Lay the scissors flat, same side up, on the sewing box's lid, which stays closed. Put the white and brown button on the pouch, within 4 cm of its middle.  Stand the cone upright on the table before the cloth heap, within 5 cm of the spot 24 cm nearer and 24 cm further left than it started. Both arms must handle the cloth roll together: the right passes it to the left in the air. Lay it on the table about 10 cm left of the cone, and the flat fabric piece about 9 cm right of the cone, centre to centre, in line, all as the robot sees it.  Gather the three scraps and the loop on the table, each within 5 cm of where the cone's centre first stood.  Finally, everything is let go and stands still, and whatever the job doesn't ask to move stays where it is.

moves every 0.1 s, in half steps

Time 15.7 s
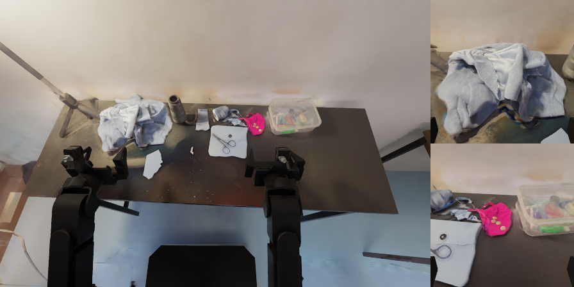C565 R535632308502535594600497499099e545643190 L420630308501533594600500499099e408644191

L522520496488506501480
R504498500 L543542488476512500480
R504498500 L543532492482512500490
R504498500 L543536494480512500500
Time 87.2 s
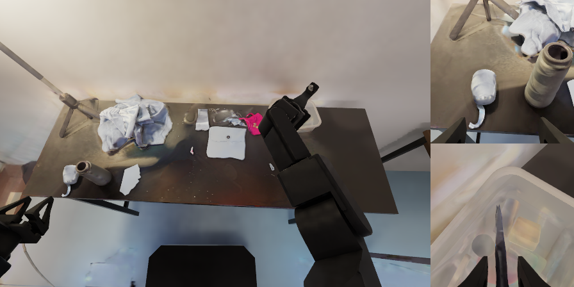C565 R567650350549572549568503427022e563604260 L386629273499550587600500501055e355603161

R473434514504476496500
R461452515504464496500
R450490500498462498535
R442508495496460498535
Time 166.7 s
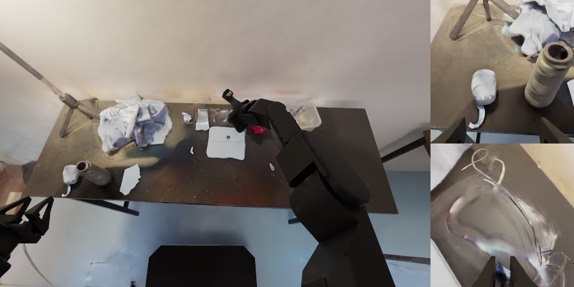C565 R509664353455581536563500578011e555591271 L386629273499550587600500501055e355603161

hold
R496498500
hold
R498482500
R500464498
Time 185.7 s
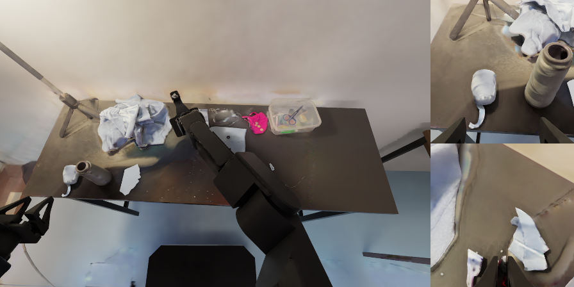C565 R466663350470580552587501549007e531606268 L386629273499550587600500501055e355603161

hold
hold
hold
R498500500500498500514
R500500500500498500510
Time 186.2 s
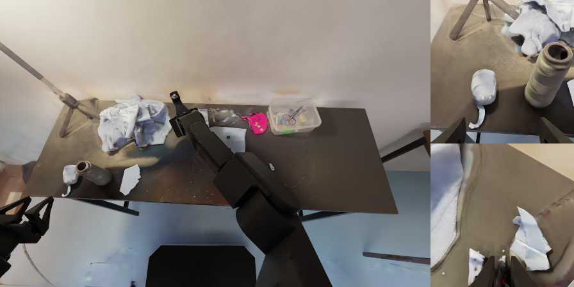C565 R466663349469580551587501550015e531606268 L386629273499550587600500501055e355603161

hold
hold
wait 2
R504468500
R504438498
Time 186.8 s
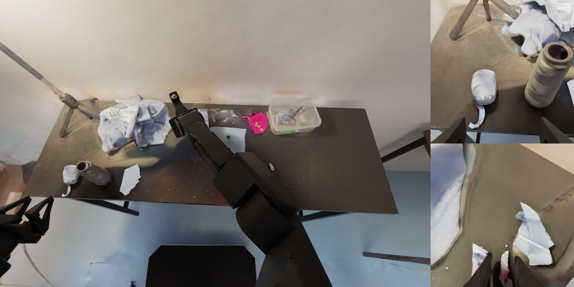C565 R465661348470582549586502550018e532607267 L386629273499550587600500501055e355603161

R525438488508500503500
R558460481510502503500
R579486468506504501500
R578502460504506500514
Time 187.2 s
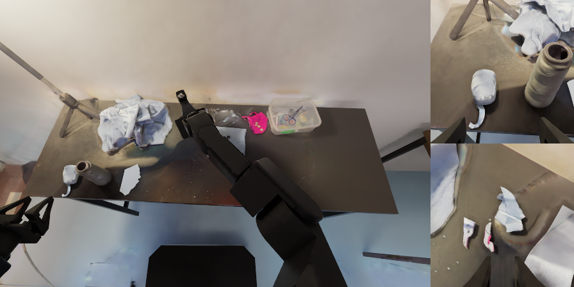C565 R474656343470580553588501548020e543609264 L386629273499550587600500501055e355603161

R565492461506502502514
R563482463506502502508
R548484480
R550490478506502501500
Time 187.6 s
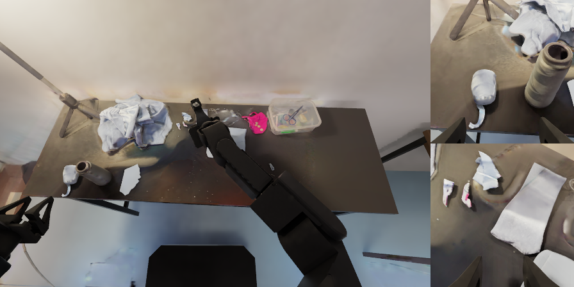C565 R484655336470578554588501547030e555613256 L386629273499550587600500501055e355603161

R557490471506502501500
R577494462506504501500
R560496479504504498500e544514460
R550490478504504500500e539512461
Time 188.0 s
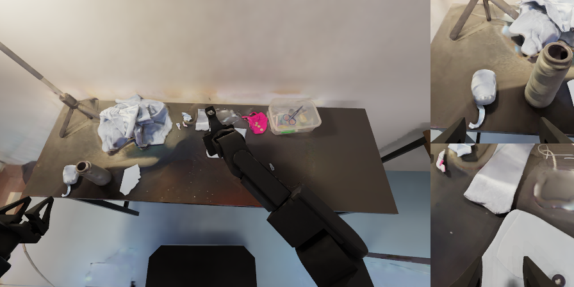C565 R494655331471577556589500545030e564615249 L386629273499550587600500501055e355603161

R549484470506504504500
R568490460506502502500
R562498475
R554494476502504498500
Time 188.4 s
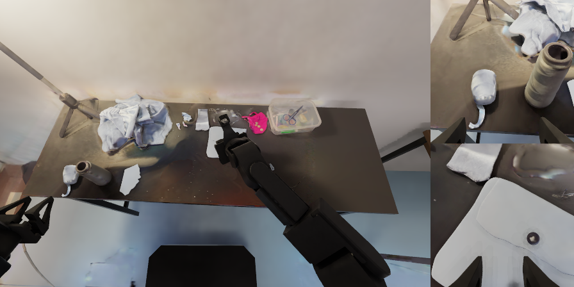C565 R504655325471576558590501544030e573616241 L386629273499550587600500501055e355603161

R551484470506504502500
R572488460506504501500
R560498473
R552492476502504498500
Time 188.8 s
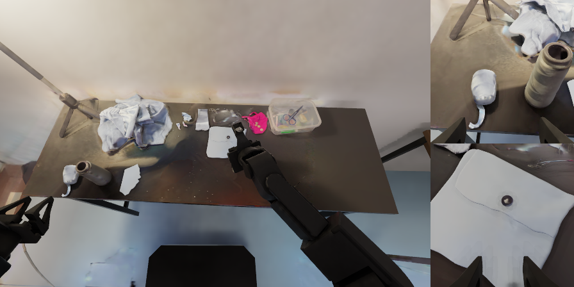C565 R513655318472575560591501542030e581615233 L386629273499550587600500501055e355603161

R551484472506502502500
R574490460506504501500
R560500473e536492453
R548492474e530492456
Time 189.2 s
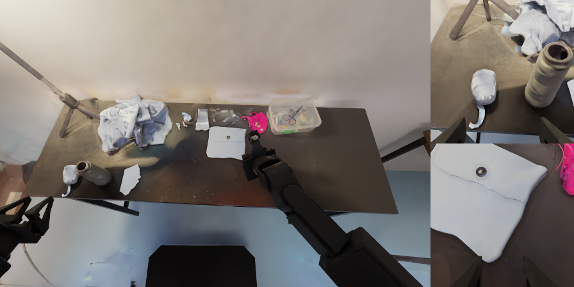C565 R523655313473574562592501540030e588613224 L386629273499550587600500501055e355603161

R549484472506502502500
R570490460506504501500
R558496473502504496500
R546498482
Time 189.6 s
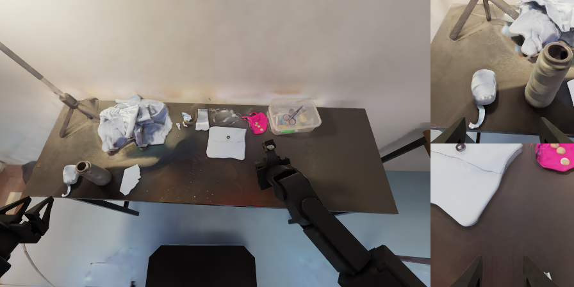C565 R532655307473572563592501538030e594610216 L386629273499550587600500501055e355603161

R537498489
R551506484502504496500
R551510486502504496500
R531504493
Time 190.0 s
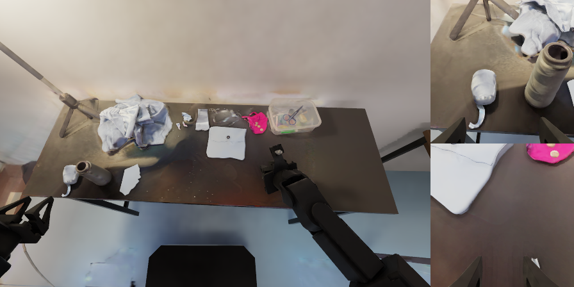C565 R537656304472571565592502538030e596608213 L386629273499550587600500501055e355603161

R528508498
R526508504
R528512504
R528512504
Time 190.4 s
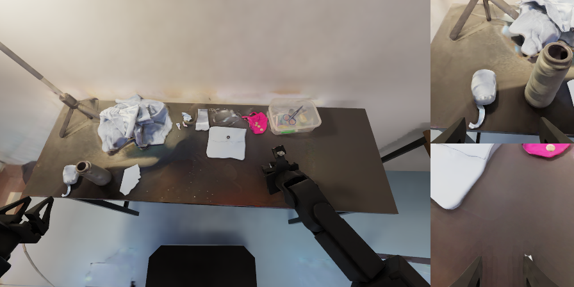C565 R539658305472570565592502538030e597608212 L386629273499550587600500501055e355603161

R526512502
R526512502
R524512502
R522508500
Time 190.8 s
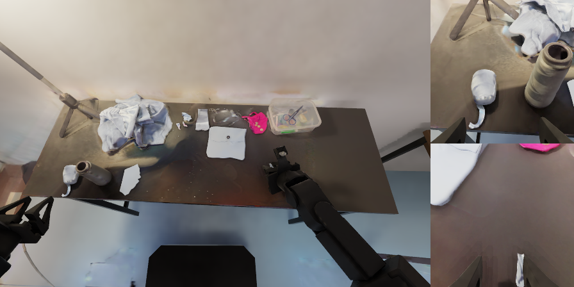C565 R540660305472570565592501538030e597608212 L386629273499550587600500501055e355603161

R516504499
R514500499
R514500499
R514498499
R512498499
R512500499
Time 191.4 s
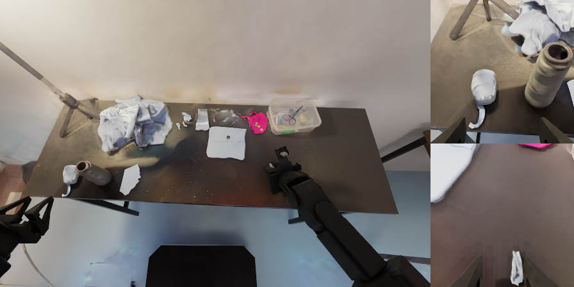C565 R542661305473571565593501538030e597607212 L386629273499550587600500501055e355603161

R506498501
R506498501
hold
hold
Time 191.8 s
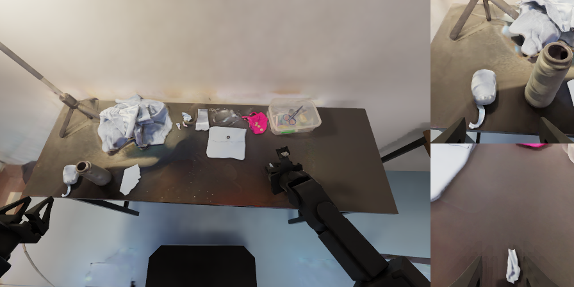C565 R542661305473571565593500538030e597607212 L386629273499550587600500501055e355603161

hold
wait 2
R502506502
R504514502
R506520502
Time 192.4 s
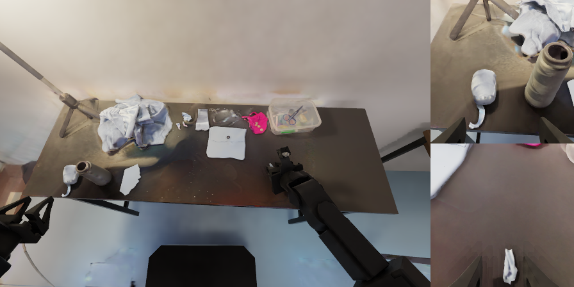C565 R543662305473571566593500538030e597607212 L386629273499550587600500501055e355603161

R504524500
R500526500
R498528500
R494522499
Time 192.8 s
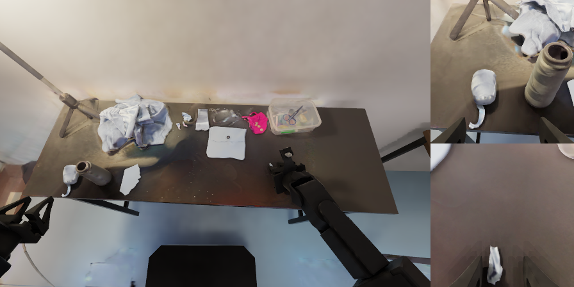C565 R546664306474570566593500537031e597607212 L386629273499550587600500501055e355603161

R488516499
R488516497
R488516497
R488516497
R488514497
R488514497
R488514497
R486512497
R488512497
R486510497
R486510497
R486508497
R486506497
R486508497498500502495
R486508497498500502495
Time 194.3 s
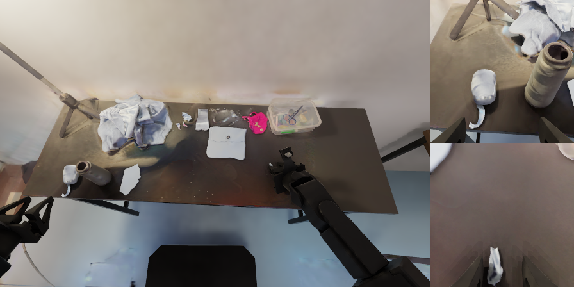C565 R546664306474570566593500537028e597607212 L386629273499550587600500501055e355603161

R486508497498500502495
R490508497498500502495
R490506497498498500495
R492506497498500500495
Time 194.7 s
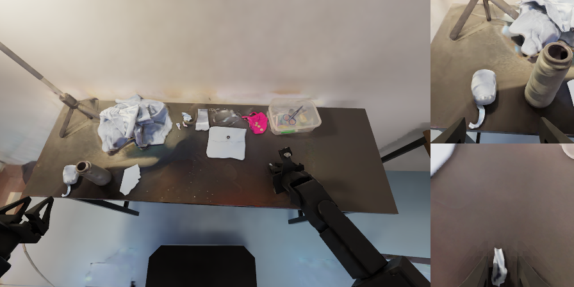C565 R545664306473570566593500537021e597607212 L386629273499550587600500501055e355603161

R494506498498500500495
R494508498498500500495
R496506500500500500495
R496506500500500500495
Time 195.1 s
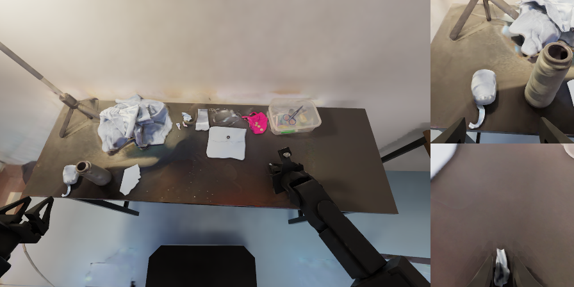C565 R544664306473570566593500537014e597608212 L386629273499550587600500501055e355603161

R498508498498500500495
R498506498498500500495
R498506498498500500495
R498506498498500500495
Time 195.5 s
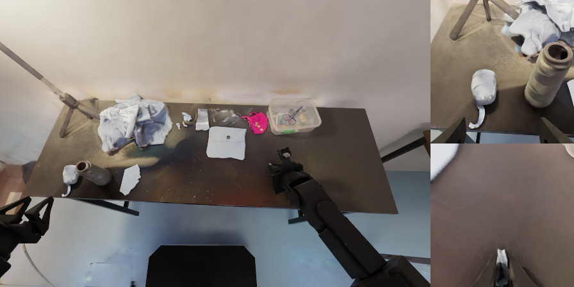C565 R544664306473570566593500538010e597608212 L386629273499550587600500501055e355603161

R500506498498500500495
R500506500498500500495
R500506498498500500509
R500506500
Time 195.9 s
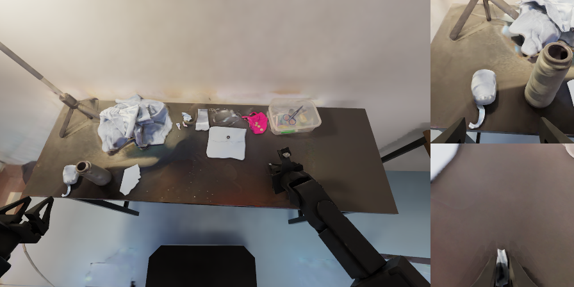C565 R544664306473570566593500538010e597608212 L386629273499550587600500501055e355603161

R500506498
R500506498
R500506498
R500506498
R500506498
R500506500
R500490502
R502474504
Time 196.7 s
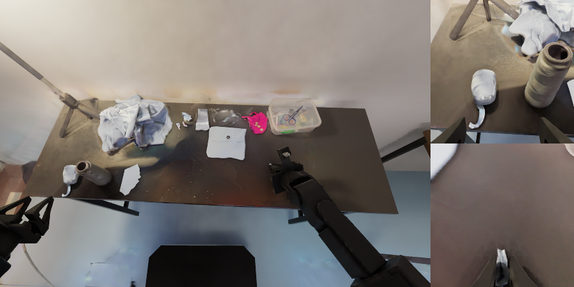C565 R544664306474571565593501537010e597607212 L386629273499550587600500501055e355603161

R502450500
R502430498
R504440502508498499500
R503460508508498501500
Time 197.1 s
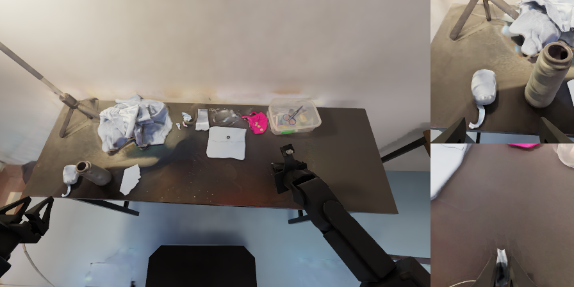C565 R544658305474572564593501537010e599605211 L386629273499550587600500501055e355603161

R499480506
R501482506
R503480506
R503482506
R504484504
R502488504
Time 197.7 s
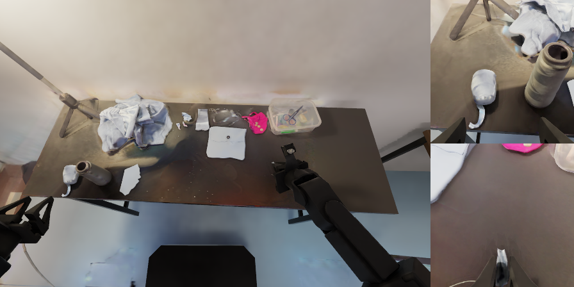C565 R545657305473572565593501537010e599604211 L386629273499550587600500501055e355603161

R498492502
R498494502
R502496504
R502498502
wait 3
R475498516
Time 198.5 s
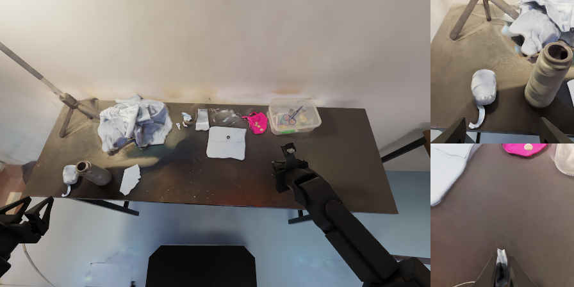C565 R545656305474572565593500537010e599605212 L386629273499550587600500501055e355603161

R449498532500498498500
R418498541502494502500
R430514518500494504500
R441522513
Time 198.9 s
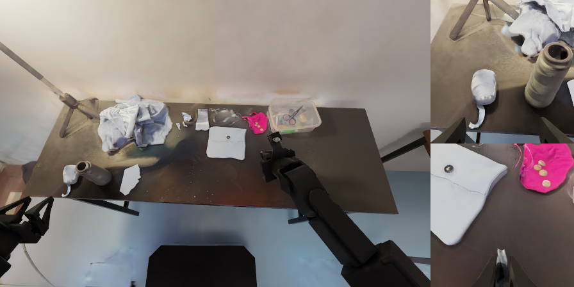C565 R535653312473570566592499539010e593609219 L386629273499550587600500501055e355603161

R442520523496496500500
R417512535498494504500
R434508523500494502500
R440514517
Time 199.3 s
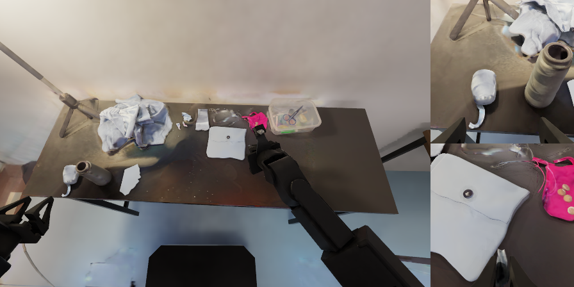C565 R526653318472570566592499540010e586613226 L386629273499550587600500501055e355603161

R438518523496496500500
R415512533498494502500
R434508521498494502500
R440514517496494502500
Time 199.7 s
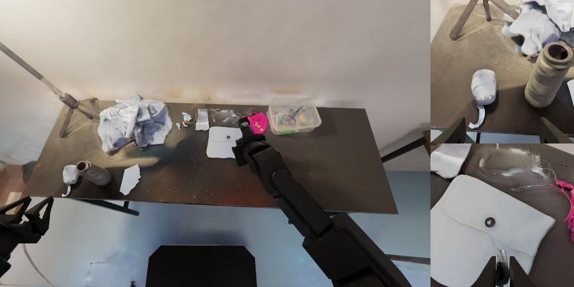C565 R516652324470570565591499542010e579616234 L386629273499550587600500501055e355603161

R438518523e447522534
R417512533498494500500e430526544
R428508518500494504500
R444508521
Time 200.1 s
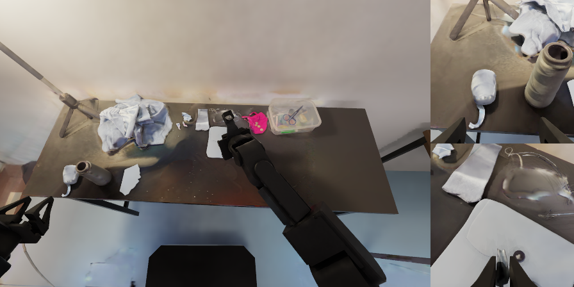C565 R505653330469569565590499544010e570618240 L386629273499550587600500501055e355603161

R444514527498498498500
R415510533496494500500
R428508518498492502500
R438512517498494500500
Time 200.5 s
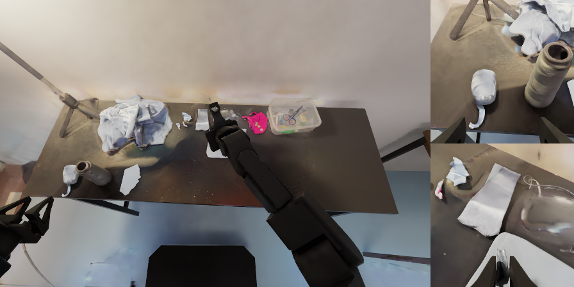C565 R495652336468569565589499545010e561618247 L386629273499550587600500501055e355603161

R440518521
R417514531498494498500
R428504518500492500500
R440510517
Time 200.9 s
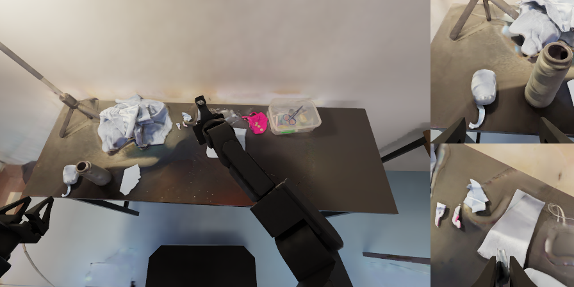C565 R485652342467569564588499547010e552617254 L386629273499550587600500501055e355603161

R440516523496496498500
R417514529496494498500
R430504518500494500500
R438508517
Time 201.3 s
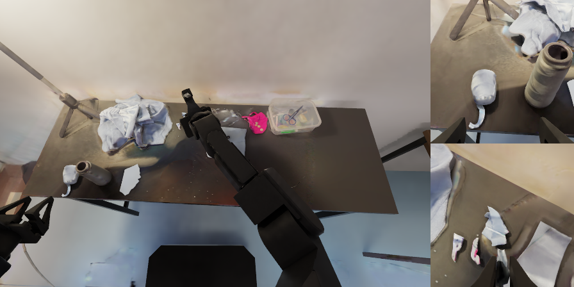C565 R475651348465569564588499548010e543614260 L386629273499550587600500501055e355603161

R440518521496496498500
R426516526496494498500
R432504516498494498500
R449518510
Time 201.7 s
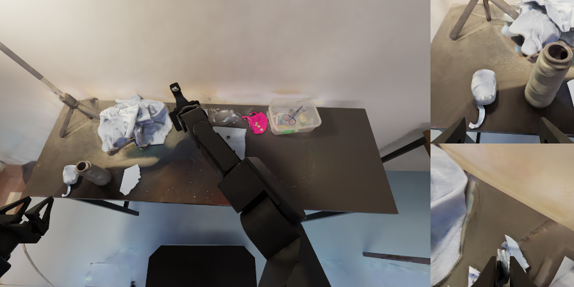C565 R466652354465569563587499549010e533610265 L386629273499550587600500501055e355603161

R461536507498496498500
R462542503496496496500
R460530499496496496500
R468516497
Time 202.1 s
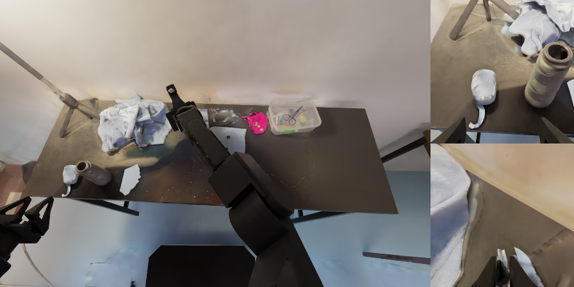C565 R462656356465570563587499550010e528608267 L386629273499550587600500501055e355603161

R478516494
R483522493
R481526488
R477524488
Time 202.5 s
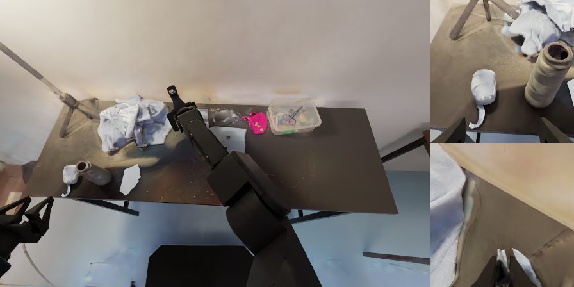C565 R462659357465570563587499550010e526607267 L386629273499550587600500501055e355603161

R475524488
R477524488
R479518488
R479512488
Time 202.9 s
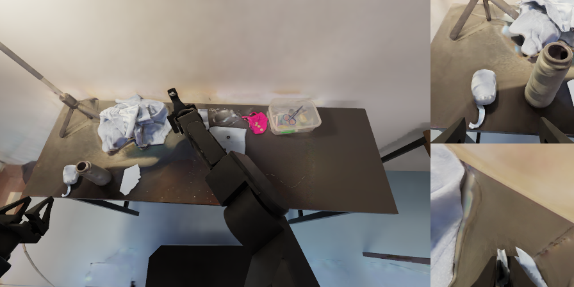C565 R462662356465570563587499550010e525607267 L386629273499550587600500501055e355603161

R479508490
R477506490
R477506490
R481502492
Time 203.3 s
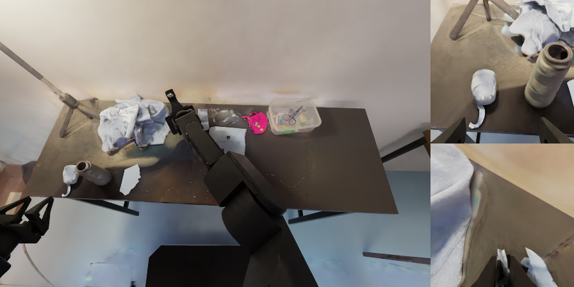C565 R460662355465570562586499551010e524607268 L386629273499550587600500501055e355603161

R492502495
hold
hold
hold
R502502498500500500514
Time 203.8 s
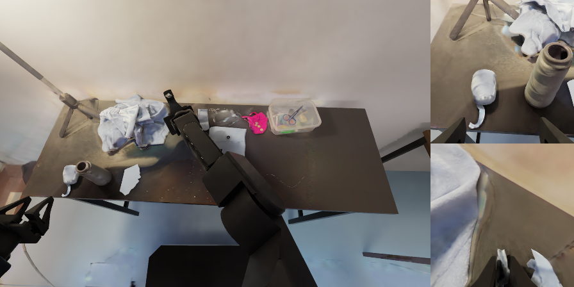C565 R459662355464570562586498551013e523607268 L386629273499550587600500501055e355603161

R502502498500500500514
R502502500500500500508
hold
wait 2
R502470498
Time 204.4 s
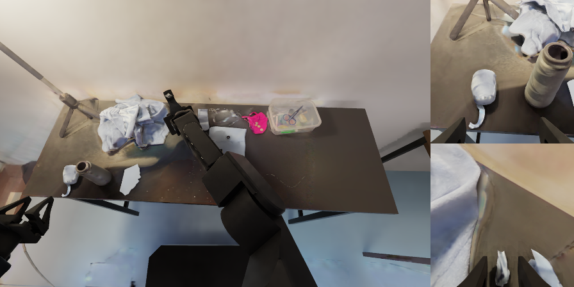C565 R459662355465571561586498551023e524607267 L386629273499550587600500501055e355603161

R504440498
R530438499506504504500
R563464495507510507500
R579492487504514504500
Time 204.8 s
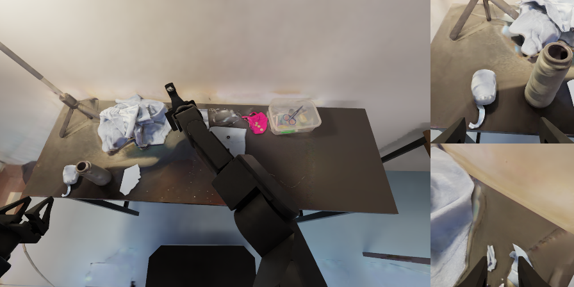C565 R465653354467569564588498548023e532609265 L386629273499550587600500501055e355603161

R582504483500514504500
R573492486504512504500
R575484490506514504500
R551490494504510504500
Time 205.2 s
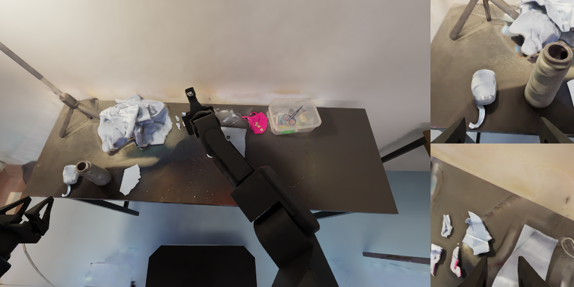C565 R479654351472568567591498541023e543614260 L386629273499550587600500501055e355603161

R553496490502510504500
R563494487504512504500
R585494487504514502500
R565500493502510500500
